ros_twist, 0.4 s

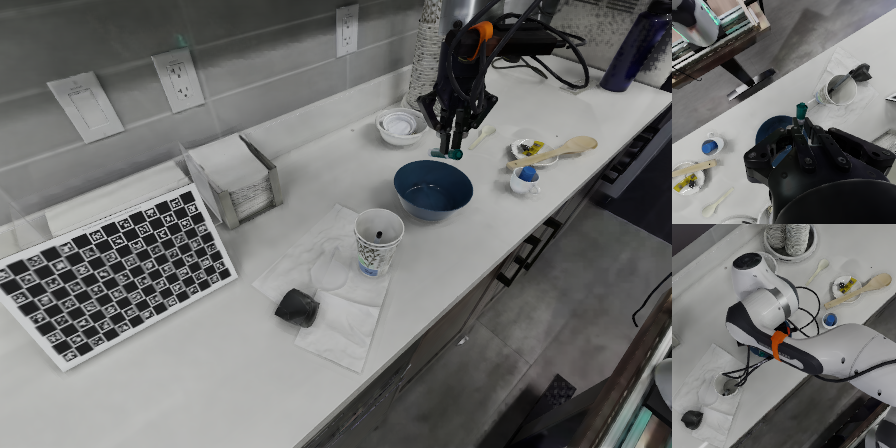R 530 128 222, -27 20 -94, 51 86 3, 17. Camera 268 600 567, 52 -42 -74, -63 -78 0

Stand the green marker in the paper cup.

twist: {linear: {x: -0.019, y: 0.116, z: 0.026}, angular: {x: 0.25, y: 0.42, z: 0.01}}
gripper: {position: 0.000}
